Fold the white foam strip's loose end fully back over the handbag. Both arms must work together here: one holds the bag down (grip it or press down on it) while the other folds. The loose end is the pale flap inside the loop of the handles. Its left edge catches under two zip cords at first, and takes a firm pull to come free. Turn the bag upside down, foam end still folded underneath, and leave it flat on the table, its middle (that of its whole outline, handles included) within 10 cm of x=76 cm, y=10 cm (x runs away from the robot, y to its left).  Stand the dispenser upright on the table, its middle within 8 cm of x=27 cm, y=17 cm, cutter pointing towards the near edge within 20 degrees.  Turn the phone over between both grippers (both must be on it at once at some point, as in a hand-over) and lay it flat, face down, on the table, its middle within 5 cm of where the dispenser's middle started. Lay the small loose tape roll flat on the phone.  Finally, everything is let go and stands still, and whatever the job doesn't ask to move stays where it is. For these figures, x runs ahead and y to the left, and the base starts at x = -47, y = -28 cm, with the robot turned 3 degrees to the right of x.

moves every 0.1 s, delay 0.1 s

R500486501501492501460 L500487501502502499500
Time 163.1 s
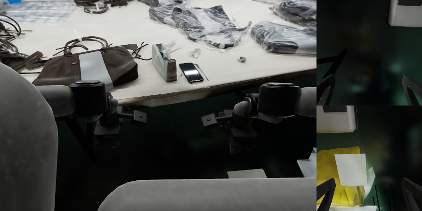C546 R558612322501600499500501600089e613522268 L462608323498600504505504400089e412521264

R501473502502485502460 L502473504505505499500
R503456504504478503460 L500460508508507499500
R504450505504475503460 L498456509509508498500
R498448506505474503460e494463469 L495455512509508498500e505463470
R491453504505474503475e492471477 L492455515509508498500e507465470
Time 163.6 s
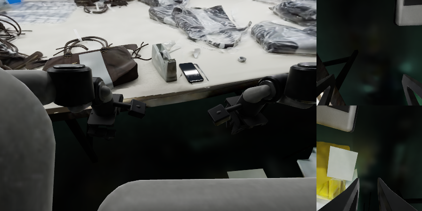C546 R556595323494600503466495594014e613511259 L463594324501599513495513401089e411512257

R475460503504474503500 L488455528512508498500
R464466503505474503500 L484457535513509498500
R449476499504474504500 L479472537510508498500
R440481497503474504500 L476482540509508498500
R433482495503473504500e486501540 L476485543509508498500
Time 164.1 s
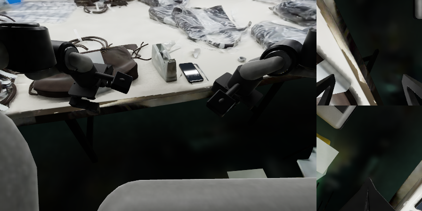C546 R539578324484599507430484569000e610505259 L455575338508595529480530407089e413503247

R433483495503473504500e481500542 L478488542509508497500
R437483499504474503500 L480489540508507497500
R436483500504475504500 L483491538508508498500
R446487498503479503500 L486493533507507498500
R457491498502483502500 L488494528506506498500
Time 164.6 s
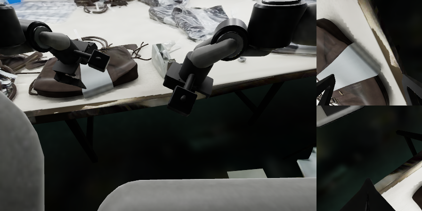C546 R506569320474597503408474531000e602507279 L442568357515590540471543414089e412504251

R479497500501491501500e486501516 L496497516503504499500
R495500502e494497505 L502500507
R503501502 L505501502
R502500503 L503501501
R502501503 L503501501
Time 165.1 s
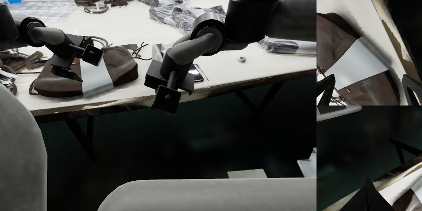C546 R498567319472596501406473519000e597508286 L439567362517589543469546417089e412506254

R502501502 L503501501
R501501502 L502501501
hold
hold
hold
hold
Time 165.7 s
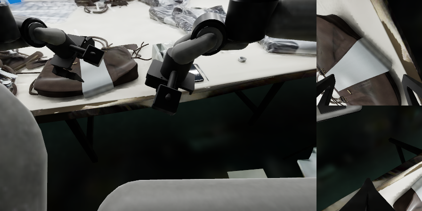C546 R498567320473596501406473520000e596508286 L440567362517589543468546417089e412506255

B505502500
B509504500
B514506500
B517507501
B518508501
B518508500
B518508500
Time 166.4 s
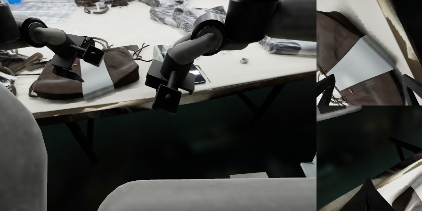C545 R498573320473596501406473520000e596514286 L439573363517589543468546417089e411512255

B518508500
B518508500
B518508500
B518508500
B518509500
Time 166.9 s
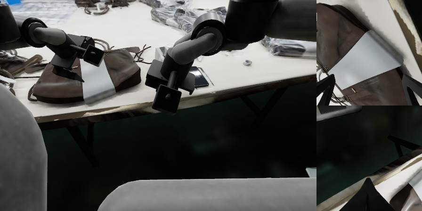C545 R503573325473596501406473519000e602513291 L445573367517589543468546417089e417512259

B518509500
B518509500
B518508500
B518508500
B518508500
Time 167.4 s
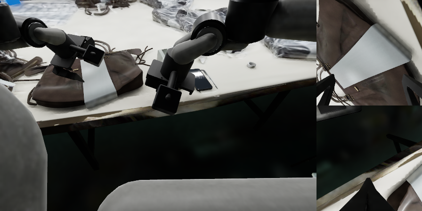C546 R502576322473596502406473521000e599516287 L444576365518589543467546418089e414514258

B518508500
B518508500
B518508500
B518508500
B518508500
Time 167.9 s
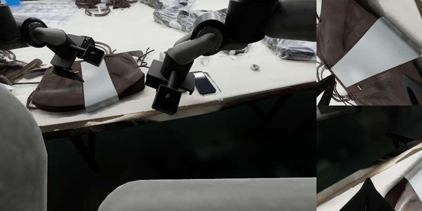C546 R500574322473596501406473519000e599515289 L442574364517589543468546417089e414513256

B518508500
B518508500
B517509500
B517509500
B517509500
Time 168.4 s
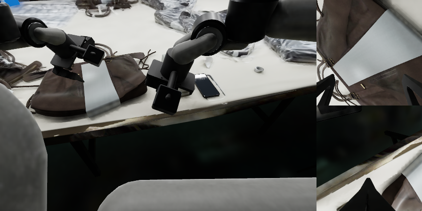C545 R500572318473596501406473519000e599512285 L442572360517589543469546417089e415510252

B518508500
B518508500
B518508500
B518508500
B518508500
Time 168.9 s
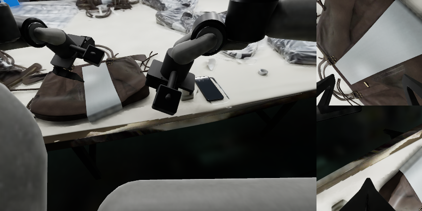C546 R507572324473596501406473520000e604512289 L449572367518589543467546418089e420511259

B518508500
B518508500
B518508500
B518508500
B518508500
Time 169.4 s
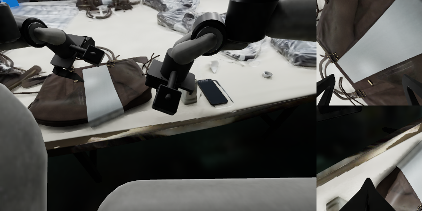C545 R498572321473596501406473520000e596512287 L440572364518589543467546418089e411510257

B518508500
B518509500
B518509500
B518509500
B518508500
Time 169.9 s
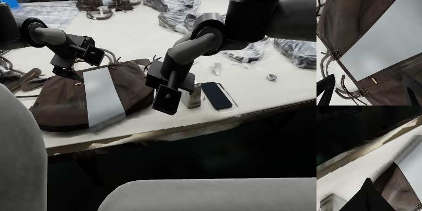C545 R501570321473596501406473520000e599510287 L443569364517589543468546418089e415508256

B518508500
B518508500
B518508500
B518508500
B518508500
